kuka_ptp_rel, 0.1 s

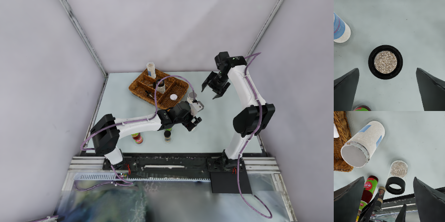R joints 9 108 113 -81 -2 45, 366 -217 217, 24 7 -97, -56 -80 -20, 70. L joints -62 99 68 -5 -2 -1, 233 -114 148, 42 -70 -57, -86 -51 0, 83. Camera -119 10 848, 50 3 -87, 1 -100 -2

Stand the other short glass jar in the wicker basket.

R: PTP_REL {A1 0.00, A2 -0.10, A3 0.01, A4 0.01, A5 0.01, A6 0.03}
R: GRIP(69.9)
L: PTP_REL {A1 -0.05, A2 0.12, A3 0.04, A4 0.03, A5 -0.05, A6 -0.03}
L: GRIP(83.7)
